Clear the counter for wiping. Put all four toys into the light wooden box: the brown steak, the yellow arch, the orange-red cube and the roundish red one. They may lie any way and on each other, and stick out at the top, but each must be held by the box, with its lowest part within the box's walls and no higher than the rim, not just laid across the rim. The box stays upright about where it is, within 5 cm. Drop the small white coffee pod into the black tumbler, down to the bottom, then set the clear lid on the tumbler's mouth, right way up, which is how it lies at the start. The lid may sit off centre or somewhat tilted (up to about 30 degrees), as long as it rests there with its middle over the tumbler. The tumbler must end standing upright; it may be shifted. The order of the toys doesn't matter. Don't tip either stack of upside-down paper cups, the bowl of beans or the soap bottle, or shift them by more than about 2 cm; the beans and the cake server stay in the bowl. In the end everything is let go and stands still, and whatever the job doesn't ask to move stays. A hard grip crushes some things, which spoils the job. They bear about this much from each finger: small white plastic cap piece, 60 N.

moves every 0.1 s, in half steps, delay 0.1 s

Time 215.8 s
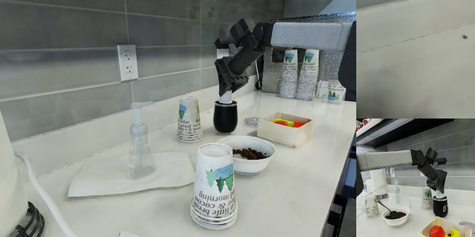C518 R540543450459563566585501552037

R506516503
R503514503
R500512500
R500512500
R499512499
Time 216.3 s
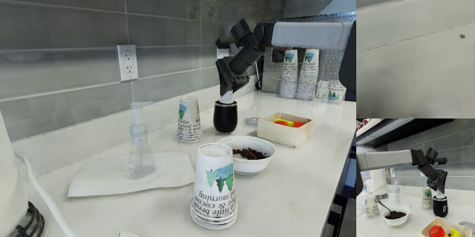C518 R540543451460563566586501552037

R499512499
R499510499
R499510499
R499508501
R499508501
R499506501
R497506503
R497506503
R497506503
R497504503
R499504501500500500520
R499502501500500500520
R499498501501500501517
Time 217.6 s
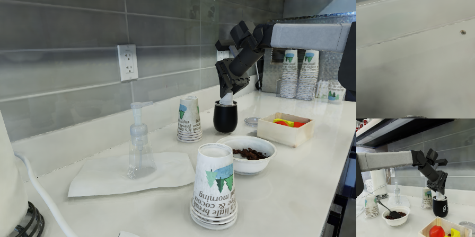C518 R541545451460564565586501552048

hold
hold
hold
hold
hold
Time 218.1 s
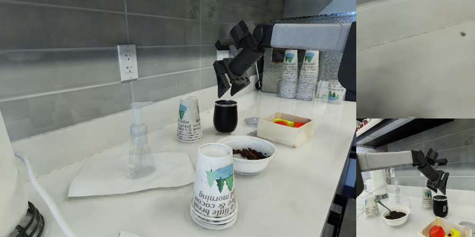C518 R540544451460564566586501552056

hold
hold
R507474499
R516448499504502502500
R524432505508500503500
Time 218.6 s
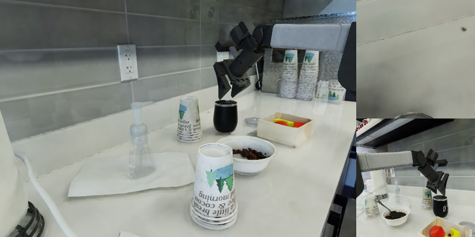C518 R541545450461566564586501551056

R534430509508500503500
R562456510501500499500
R579474516499500499500
R606506518494498494500
R623518516492498494500
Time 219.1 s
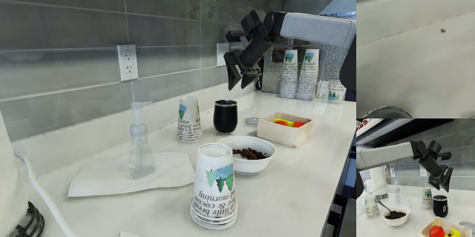C518 R552539452464567565588501548056

R633522509492496494500
R631508508496496496500
R617494502499494496500
R605488497502492496500
R584490495502492496500
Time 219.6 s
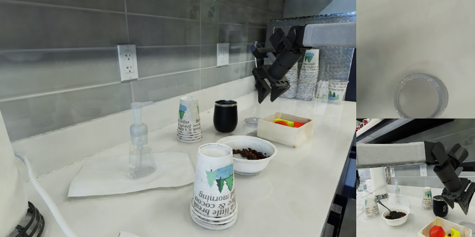C518 R581553456471577558591502542056

R568496496501490499500
R547492497501490499500
R533490497503490500500
R510476496506490500500
R492470494507490502500
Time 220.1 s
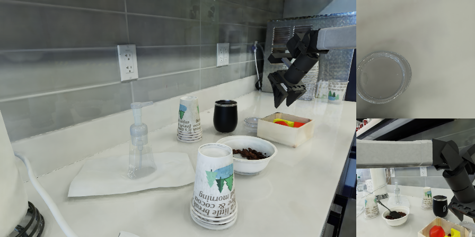C518 R594557456473579555591502542056

R487466495508492500500
R490466496508492500500
R496466496508494500500
R494466497508494500500
R496464496508494500500
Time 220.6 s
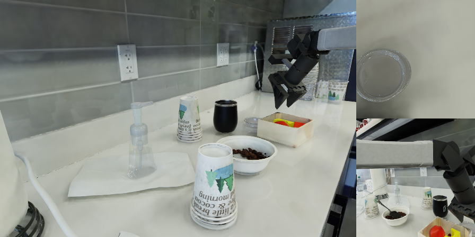C518 R595558456472579554590502543056

R494464497508494500500
R494464497507494502500
R494472497507496502500
R496482498
R497492500
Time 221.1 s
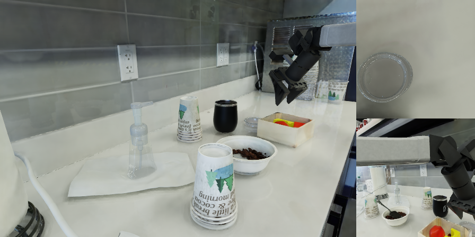C518 R594554455471577556589501545056

R497504500
R497508500
R497508500
R500508500
R500508500
R500508500
R500508500
R500506500
R500506500
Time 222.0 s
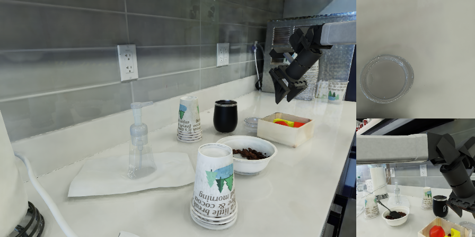C518 R594553455471577557589501546056

R500504500
R500504500
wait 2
R480520505497500500475
R460536507497500500475
R437544521500500500488
R424556528499504501508
R419570533496508501500
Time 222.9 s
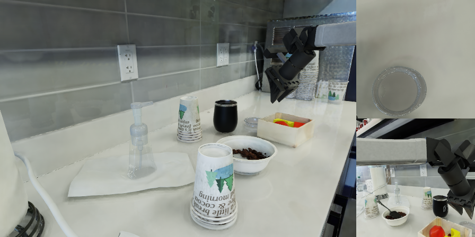C518 R586553457468574558587500549031

R417570540497510500500
R421556545501512501500
R425544546504512502500
R448548535504512502500
R468558527500512500500
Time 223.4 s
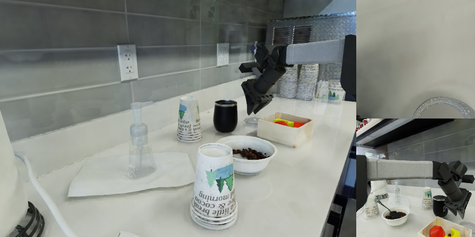C518 R567566462467575558587501549030

R498556518499512499500
R517556515497512497500
R520554509497510497500
R520554503494510497500
R517538503494508497500
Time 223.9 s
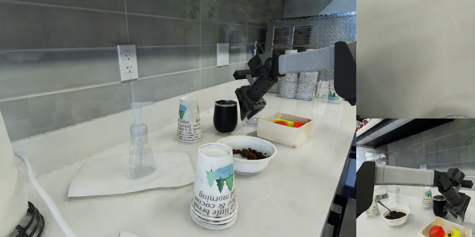C518 R563573465468573560588501547030

R514522506496508498500
R513518507499506499500
R513518507499506499500
R514518506499506499500
R514520503496506498500
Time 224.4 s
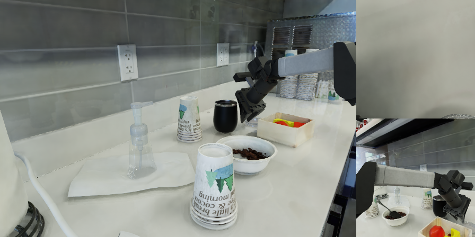C518 R563574465468573561589501546030

R514520503496506498500
R511516503496506498500
R510516502
R508516503
R507510504
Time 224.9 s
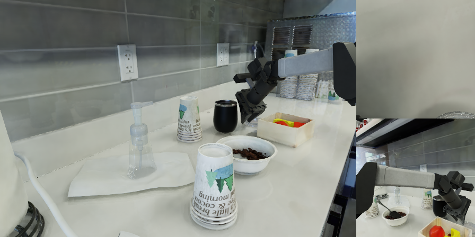C518 R564575465469573560589501545030

R506506503
R504506504
R503506503
R504506502
R503506500
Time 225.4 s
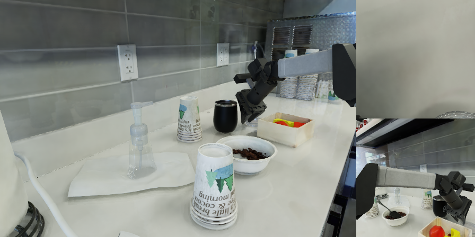C518 R564575466469574560590501544030

R503506500
R501506499
R501506499
R501506499
R501506499
R501506499
R501506499
R501506499
R501506499
R501504499
R501504499
R501506499499500499471
R501504499499500499471
R493504496499496501486
R489504494499496501494
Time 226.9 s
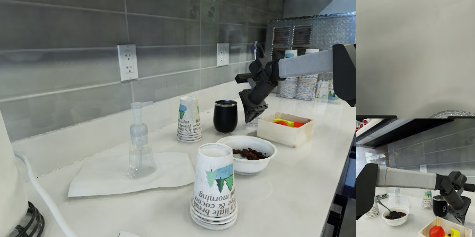C518 R566575466471574561591500542006

R489506494499496501494
R492504494499496501494
R493504496
R494506494
R496504496
R496506496
R496504496
R496504496
R499504496
R499504496
R499474499501500501494
R497444500504500502494
R493416496504498502494
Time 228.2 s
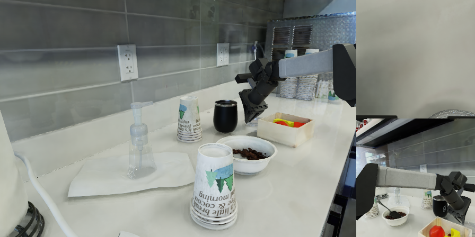C518 R566575466471574560590501543006

R484390501508498503495
R475348497520492506495
R465310489531488509495
R462300448528482509495
R464290413527480508495
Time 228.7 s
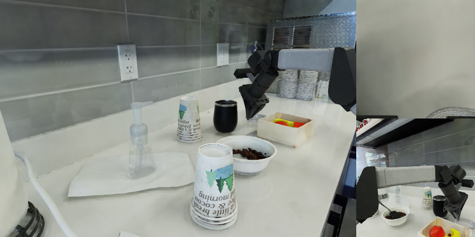C518 R565569460470580552589503546006

R463286389527482508495
R462292382527484508495
R457336397522486506495
R457382414517490506495
R466418441514496503495
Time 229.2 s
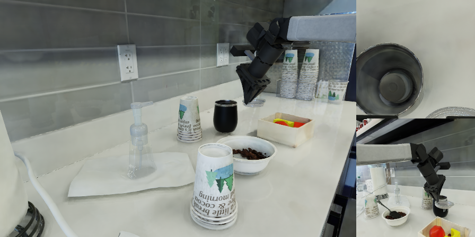C518 R555548438463579549582503558006

R476430457513500505495
R495422483517504506495
R508414500521508508495
R514408506521508508495
R513408505521508508495
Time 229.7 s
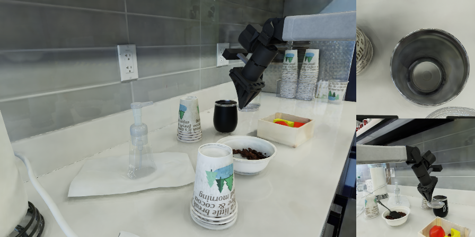C518 R550551432462582544579504561006

R510406504522508509495
R508406509524508511495
R508406509524508511495
R507406507524508511495
R506410506522506509495
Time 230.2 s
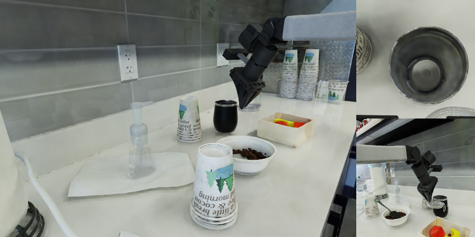C518 R551550432463582544579503561006

R506420503518504508495
R503442503514502506495
R500468503507500504495
R500492500
R499506501
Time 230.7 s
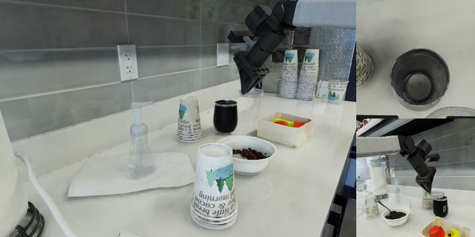C518 R552538432461575553581501559006

R497508500
R497508500
R497508500
R497508500
R499508501
R499508501
R499508501
R500508500
R500508500
R500508500
R500508500
R500508500
R500508500
R480510508501500501495
R460514516504498502495
R443512533508500506495
R430510539511500509495
R428504538511500509495
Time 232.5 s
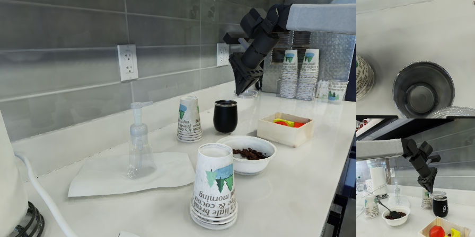C518 R546540436459573554580501560006

R435500537511502509495
R444502534511504506495
R451508530510504504495
R471512519507504504495
R490516510504506502495
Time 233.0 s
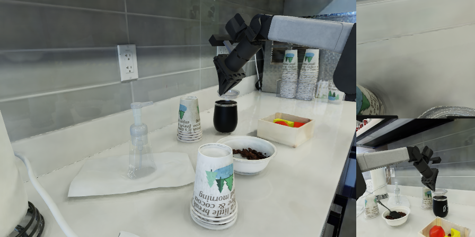C518 R534541443454567559579501561006

R506520503500506500495
R513516496497506497495
R511496495
R509484495504504502495
R509484495
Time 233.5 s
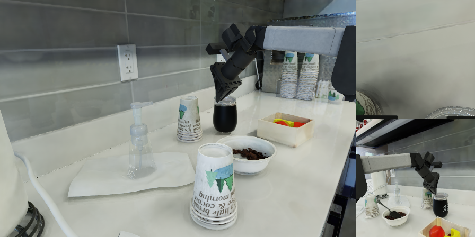C518 R533548445455567558580501560006

R509480495
R506474494504504502495
R506474494504504502495
R507474496504504502495
R507474496504504502495
R507474496504504502495
R507474496504504502495
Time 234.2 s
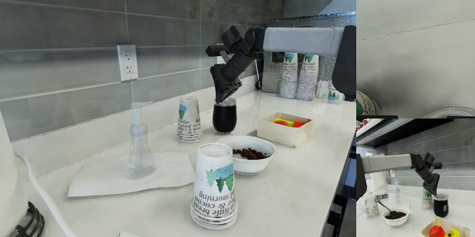C518 R533549445455568558580501560006

R507476496
R506480497
R501490499
R500502500
R499510501
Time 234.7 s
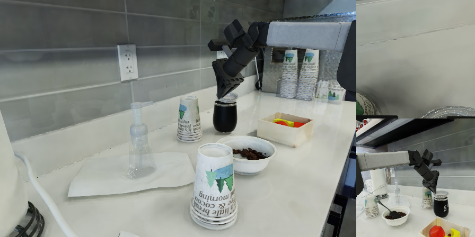C518 R534544444456566561581500558006

R499510501
R497510500
R497510500
R497508500
R499506501
R499504501
R497504500
R497504500
R499504501
R499504501
R499504501
hold
R499504501
hold
R499504501500500500521
R499502501500500500521
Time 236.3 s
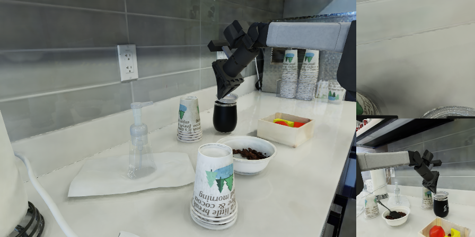C518 R534545444456566561581500558007

R500504500500500500518
hold
hold
R501506499
R501506499
